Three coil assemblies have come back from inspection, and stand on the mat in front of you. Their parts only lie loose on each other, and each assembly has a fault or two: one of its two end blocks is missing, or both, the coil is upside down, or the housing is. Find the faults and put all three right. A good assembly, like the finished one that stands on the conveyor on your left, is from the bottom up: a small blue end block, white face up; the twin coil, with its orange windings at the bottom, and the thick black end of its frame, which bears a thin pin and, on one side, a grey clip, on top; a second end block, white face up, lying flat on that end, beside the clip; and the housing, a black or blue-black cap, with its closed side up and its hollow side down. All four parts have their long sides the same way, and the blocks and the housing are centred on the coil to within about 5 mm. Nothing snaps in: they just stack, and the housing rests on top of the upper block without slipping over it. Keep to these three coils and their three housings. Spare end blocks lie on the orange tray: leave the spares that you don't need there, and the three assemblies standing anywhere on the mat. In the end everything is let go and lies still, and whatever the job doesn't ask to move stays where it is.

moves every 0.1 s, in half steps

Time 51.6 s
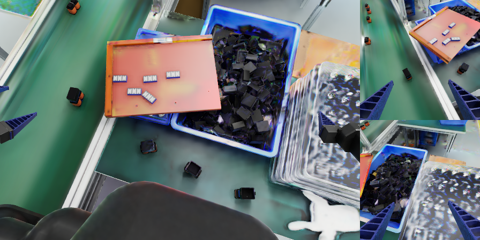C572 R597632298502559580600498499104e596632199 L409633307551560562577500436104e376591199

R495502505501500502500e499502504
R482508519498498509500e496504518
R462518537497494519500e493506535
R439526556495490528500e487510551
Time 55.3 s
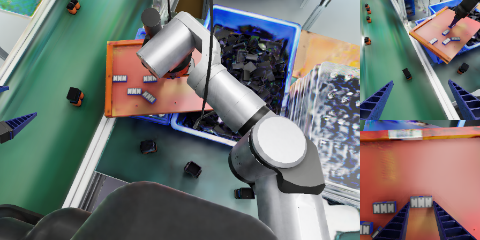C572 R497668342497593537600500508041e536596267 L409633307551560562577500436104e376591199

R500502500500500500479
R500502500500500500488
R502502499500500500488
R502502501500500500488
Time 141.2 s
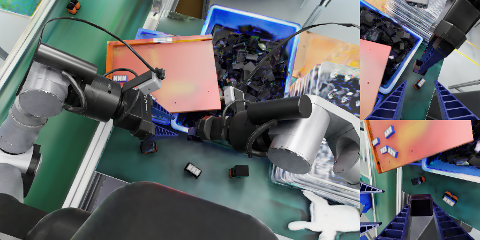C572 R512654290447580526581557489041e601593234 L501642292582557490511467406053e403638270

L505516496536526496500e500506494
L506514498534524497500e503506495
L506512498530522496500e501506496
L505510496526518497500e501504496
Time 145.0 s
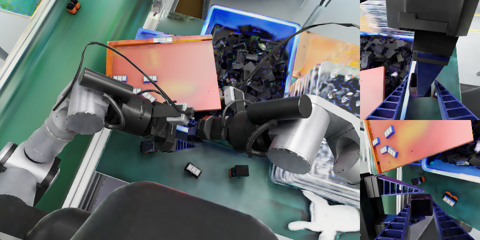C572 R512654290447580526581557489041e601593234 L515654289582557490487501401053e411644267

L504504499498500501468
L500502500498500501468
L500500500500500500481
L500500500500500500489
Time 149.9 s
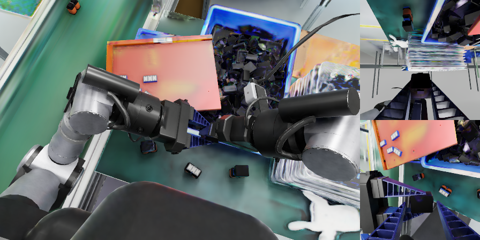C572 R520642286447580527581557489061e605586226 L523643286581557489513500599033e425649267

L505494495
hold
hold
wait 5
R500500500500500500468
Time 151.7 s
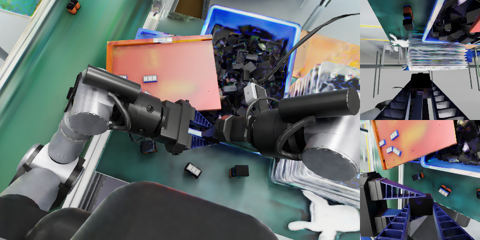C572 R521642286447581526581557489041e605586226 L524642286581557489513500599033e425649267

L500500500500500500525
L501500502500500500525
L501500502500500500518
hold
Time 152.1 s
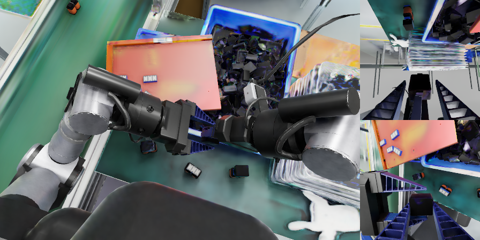C572 R520642286447581526581557489041e605586226 L523642286581557489513500599057e425649267

hold
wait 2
L478484502
L456468506
L433452514
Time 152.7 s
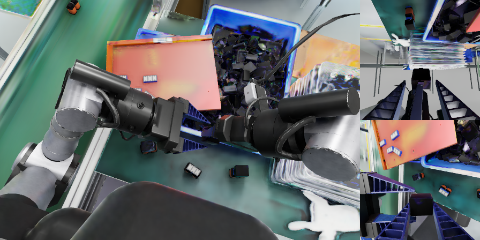C572 R520642286447581526581557489041e605586226 L518638286581557488514501599057e421646269

L423444515e436460524
L417442516e423452523
L417442516
L427448514
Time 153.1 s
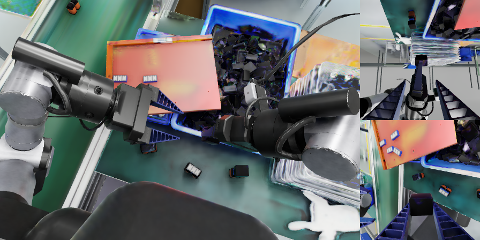C572 R520642286447581526581557489041e605586226 L501627288581557488514501599057e409639273

L435456513e441456506
L463476510e457468501
L487494506
hold
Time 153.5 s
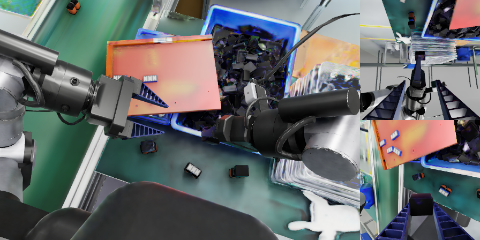C572 R520642286447581526581557489041e605586226 L495622290581557489513500599057e402634273

hold
R498504499e499502504
R494514493493502498490e495506512
R488530485486504495490e490512523
R484544479483504490490e482516534
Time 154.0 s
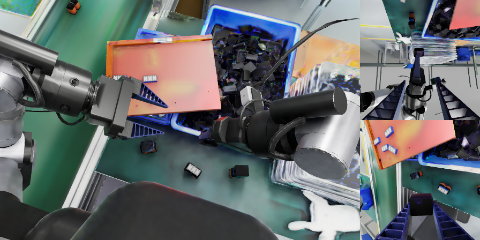C572 R519645285449583524582555485041e604587228 L495622290581557489513500599057e402634273

R482554472480506487490e479520543
R481562468477508483490e472522549
R480568464476510480490e465524553
R482568463479512475490e458524557
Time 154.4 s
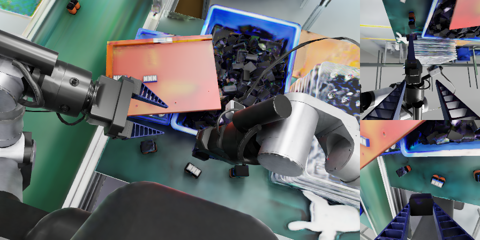C572 R516659278463592512587539469041e597592239 L495622290581557489513500599057e402634273

R484566465482512472490e451524557
R487564466486512471490e449524555
R490560470490514470490e444522553
R493554475496516470490e443520549
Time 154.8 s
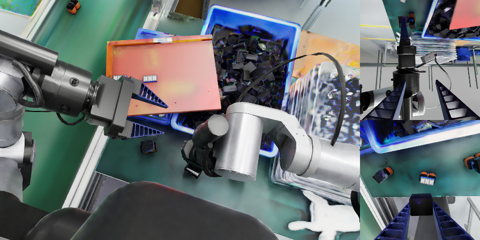C572 R513672272484599507588517456041e587597250 L495622290581557489513500599057e402634273

R495546481500514471490e441518543
R496538485503512474490e442516539
R495532491508512477490e445512534
R498526494509512479490e452510528
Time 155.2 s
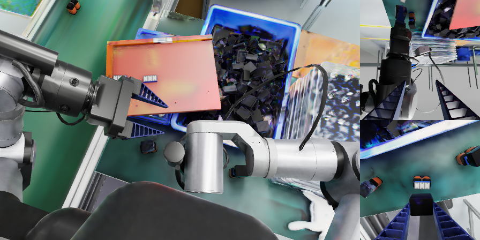C572 R512679270503599512585504447041e576600258 L495622290581557489513500599057e402634273

R496518495508508483490e458508522
R498512499507506488490e469506515
R500508500504502493490e481502507
R502504499e495500504
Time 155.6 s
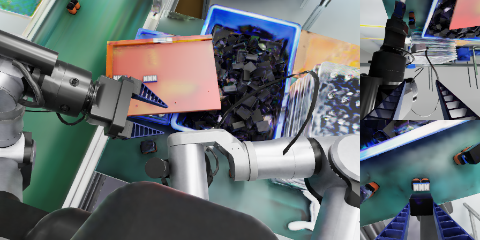C572 R512681270510598515583500444041e570602260 L495622290581557489513500599057e402634273

hold
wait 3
R506522507
R510544514
R510552508
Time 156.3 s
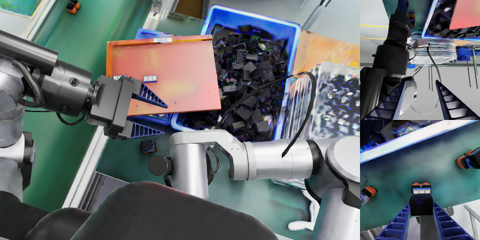C572 R513686272511598516583500444041e571604260 L495622290581557489513500599057e402634273

R507548504
R502534501
R500520500
R498508499500500500517
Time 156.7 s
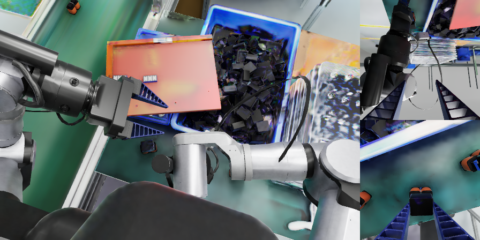C572 R514692273511598516583500444043e571607259 L495622290581557489513500599057e402634273

R499504498500500500517
R499502498501500502513
hold
hold
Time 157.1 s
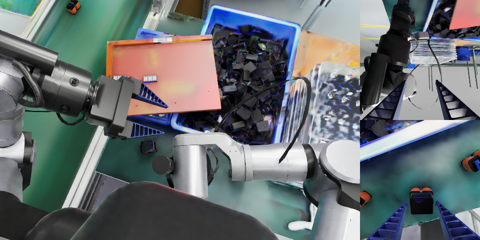C572 R514692273511598516583500444057e571607259 L495622290581557489513500599057e402634273

hold
hold
R499474498
R501446498
R501410504
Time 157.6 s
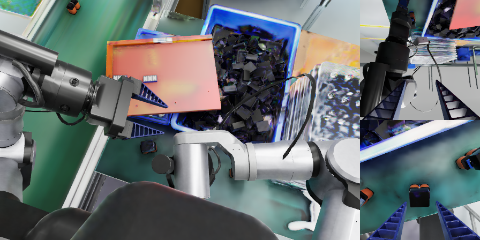C572 R514685272511598515583499444057e573603259 L495622290581557489513500599057e402634273

R507390502
R531392500504500507500e549418482
R554402494505500511500e581420455
R575416486506498513500
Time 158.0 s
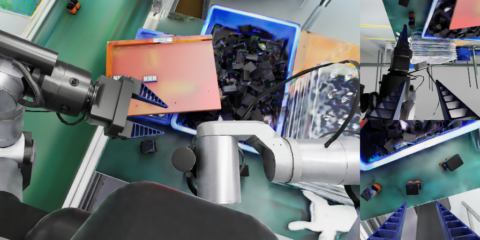C572 R523665270506599516582504444057e584589252 L495622290581557489513500599057e402634273

R578424483504498515500
R585428479504500515500
R584428481504500515500
R574438484504500514500
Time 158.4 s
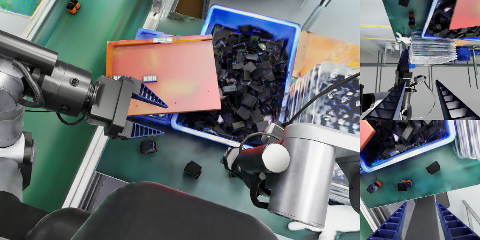C572 R540651266495598518582514445057e602579230 L495622290581557489513500599057e402634273

R563446489505502511500
R536470494504502505500
R511490501
hold
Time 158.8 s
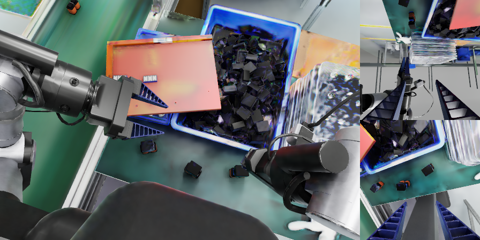C572 R546646264492598519581517444057e607575218 L495622290581557489513500599057e402634273

hold
L502502501502502501500e501498504
L507508504507506504500e505492511
L515518508515512508500e510488520
L522528511522518513500e514482529
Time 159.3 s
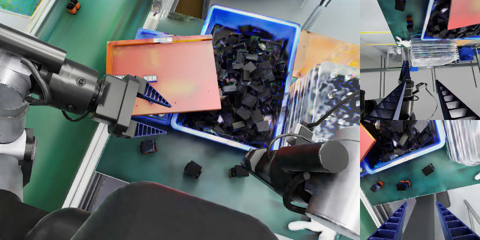C572 R546646264492598519581518444057e607575218 L497624291579561489519493598057e404632276

L526538514527524515500e518474535
L528548517532528520500e521468540
L525556524538530525500e524462543
L519562530541534528500e527456545
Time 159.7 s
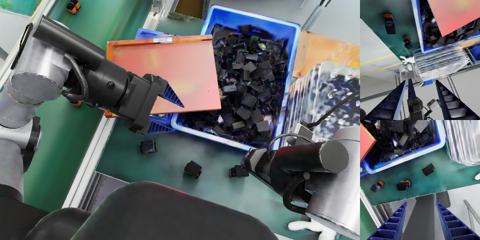C572 R546646265492598519581518444057e607575218 L502634295566574492541473587057e408625284

L510568539544536534500e527452545
L500572548545538537500e528448542
L490570556546540539500e527444538
L475566569547538543500e526442534
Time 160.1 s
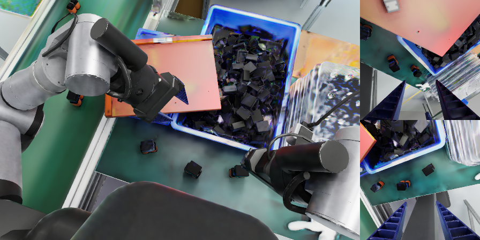C572 R546646265492598519581518444057e607575218 L502648306544590504571462559057e413614292

L463558578546538546500e522442529
L452548583544536546500e521442525
L444536590542532547500e518444520
L439524587537528544500e514448515
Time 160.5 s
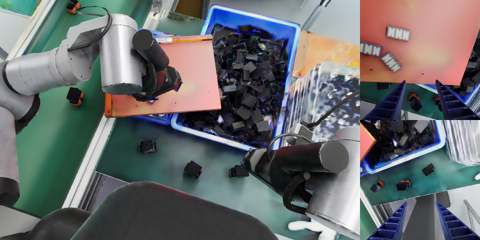C572 R546646265492598519581518444057e607575218 L492657323518595526593475527057e417603297

L440512583530526542500e511454511
L442502576527520538500e511460509
L449496564521514532500e508466506
L459496546515512525500e505476503
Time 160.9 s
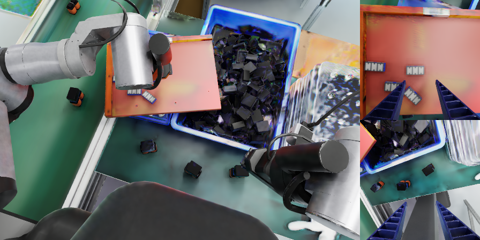C572 R546646265492598519581518444057e607575218 L481658337500591541599496510057e418596298

L475496530510506514500e502486501
L489498511504502505500e502494501
L495498505
hold
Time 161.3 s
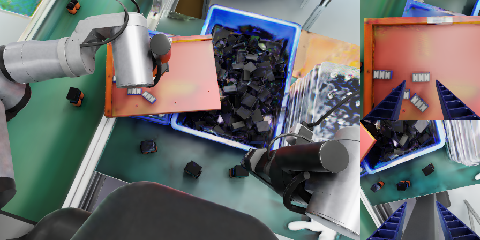C572 R546646265492598519581518444057e607575218 L479657340497590544600500508057e418594298

hold
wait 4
L501514498
L501526498
L501532496
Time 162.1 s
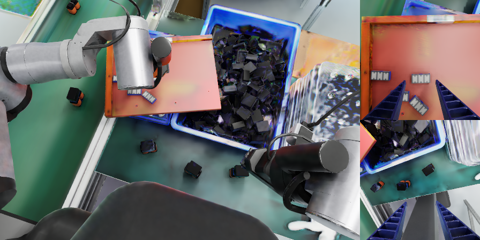C572 R546646265492598519581518444057e607575218 L479660340497590544600500509057e418595298

L501522496
L501524496500498500500e504494501
L501528498e504494501
L499526496
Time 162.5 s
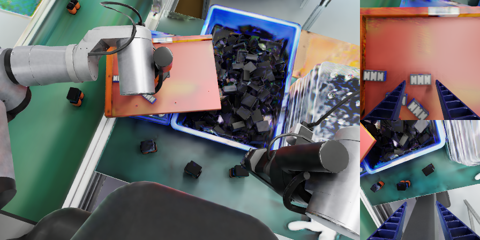C572 R546646265492598519581518444057e607575218 L479665339496590544600499509057e419596298

L499520498
L501520498
L500512500501500502468
L500506500501500502468
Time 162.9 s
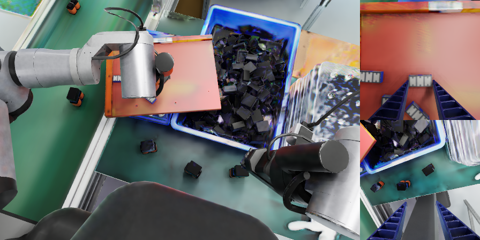C572 R546646265492598519581518444057e607575218 L480668339496590544600500509041e419597298

L500502500500500500480
L500500500500500500489
L500500500500500500489
L498500501500500500489
L502484491
L505468482
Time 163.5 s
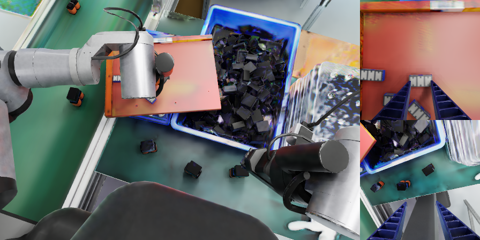C572 R546646265492598519581518444057e607575218 L479666338495590543600500510037e419596299

L521450457500498500490
L529442438500496500490
L536438428501498498490e531450508
L533438429e533438506
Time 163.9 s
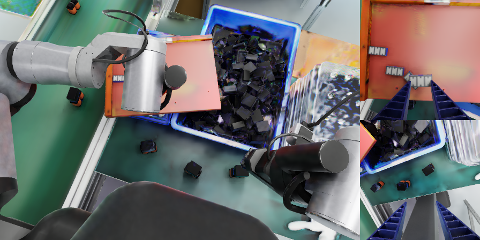C572 R546646265492598519581518444057e607575218 L485655325494590543599500514037e424590300

L524446442502500501490
L522456451
L514476474
L506490492e504478499
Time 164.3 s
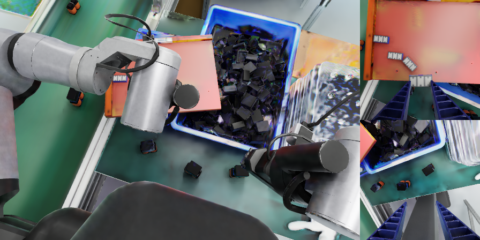C572 R546646265492598519581518444057e607575218 L488648317494590543599500514037e429584300

Le499482498
hold
hold
hold
L506510492e509502502
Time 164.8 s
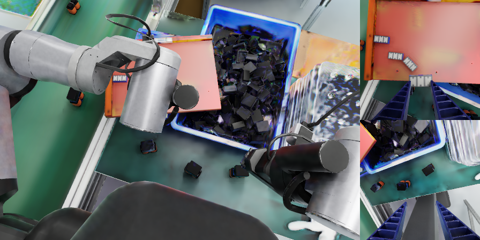C572 R546646265492598519581518444057e607575218 L488648317494590544599500514037e430583300

L518534476500496500490e528510505
L533566454498496501490e552522507
L538588434499496502490e568530504
L534598420499496502490e579534499
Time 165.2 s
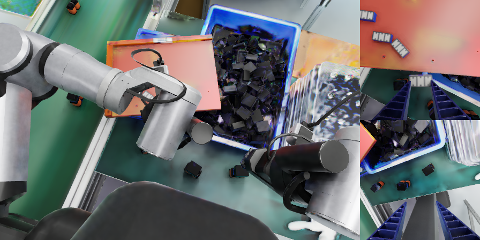C572 R546646265492598519581518444057e607575218 L494662307492590543598500519037e440587301

L528598414e579534495
L518586421501500502490e572532491
L509568433e557526489
L502542460e535514492
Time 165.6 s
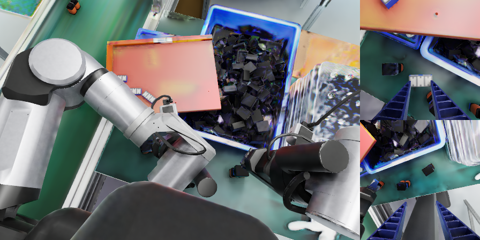C572 R546646265492598519581518444057e607575218 L498678292491590542598501520037e452593299

L500516485e514504496
hold
hold
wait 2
L500512500
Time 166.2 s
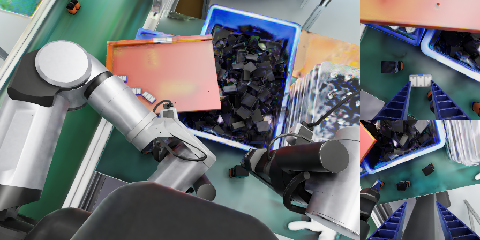C572 R546646265492598519581518444057e607575218 L498679291491590543598501519037e454594299

L500524500
L498532499
L498532501e512498497
L498532499e514496496
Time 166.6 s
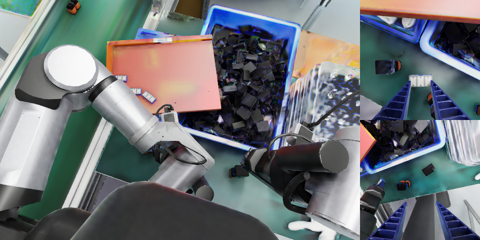C572 R546646265492598519581518444057e607575218 L498685291491590543598500519037e455595298

L497522503
L498524501
L498528501
L498532499
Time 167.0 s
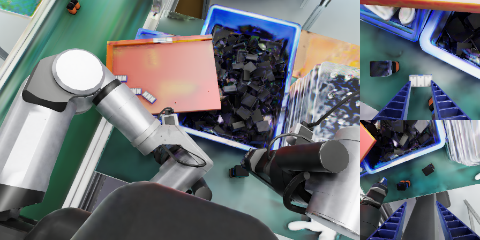C572 R546646265492598519581518444057e607575218 L498690291491590543598500519037e457597298

L498532501
L498532499
L496530501
L498530499
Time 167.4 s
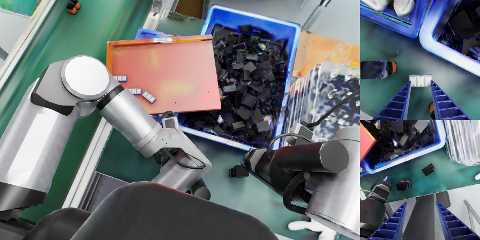C572 R546646265492598519581518444057e607575218 L498696291491590543598500519037e457601297

L498524501
L498524499
L498528501
L498532499e492536494
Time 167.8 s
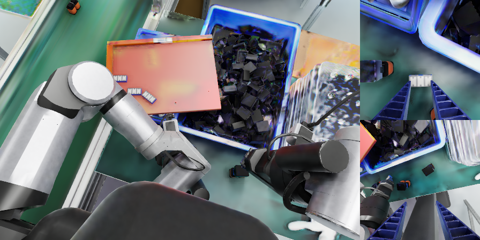C572 R546646265492598519581518444057e607575218 L498701291491590543598500519037e458604296

L498532501e490538494
L498526499
L500518500
L498514499
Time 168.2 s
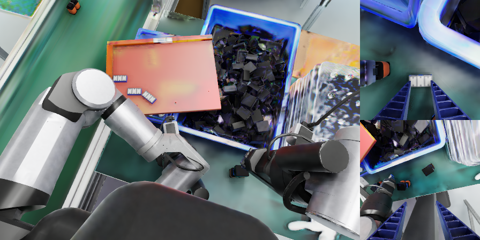C572 R546646265492598519581518444057e607575218 L498706291491590543598500519037e457609295

L498510499500498500520
L498504501500498500520e493512498
L498502501500500500515e494510500
hold
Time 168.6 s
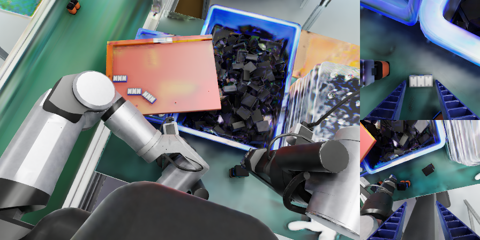C572 R546646265492598519581518444057e607575218 L498706291491590543598500519056e456610295

hold
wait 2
L498476499
L494452500
L472428505493500498500
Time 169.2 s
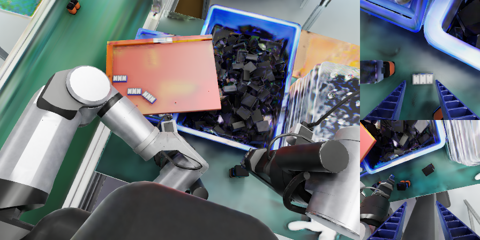C572 R546646265492598519581518444057e607575218 L497702291491590543598501520056e455608296

L450418505486500495500
L443430505486500495500
L449448502486502495500
L469474500491500498500
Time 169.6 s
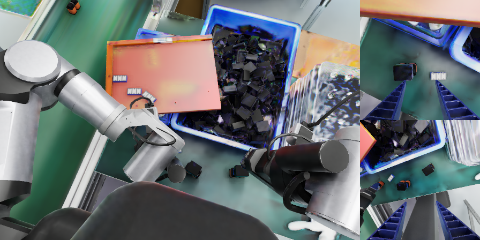C572 R546646265492598519581518444057e607575218 L485688292493594533598501520056e438596301

L492490500
hold
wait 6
L490506501498500499500
L480510501495498497500
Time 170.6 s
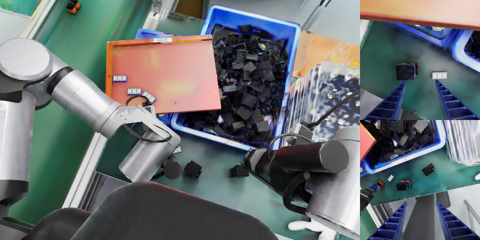C572 R546646265492598519581518444057e607575218 L484688292494595531598500520056e435595301

L470514504494496500500
L469516502494496500500
L473514501494498500500
L480520501
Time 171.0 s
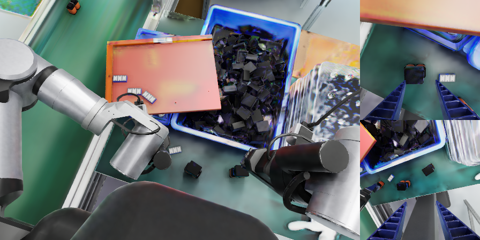C572 R546646265492598519581518444057e607575218 L479690292494596527598500522056e428595300

L484524502498498499500
L484526502
L486522502498498501500
L488520501
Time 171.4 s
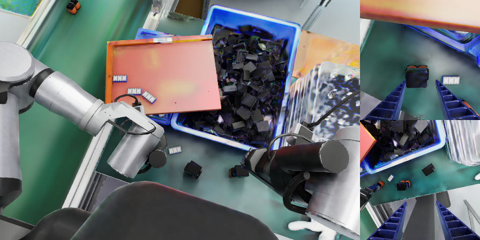C572 R546646265492598519581518444057e607575218 L478693293495596526597499522057e426597300

L488524501
L500500500500500500500
hold
L498500501
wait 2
L498498501500500500506
L498494501500500500506
